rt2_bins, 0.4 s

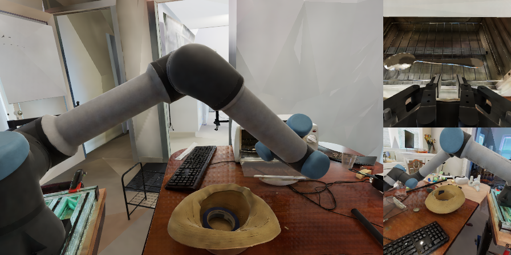R 848 331 87, 30 70 -64, 92 -39 1, 25. Camera 269 -379 455, 23 93 -28, 97 -25 -5

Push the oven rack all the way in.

0 128 128 128 128 128 128 180
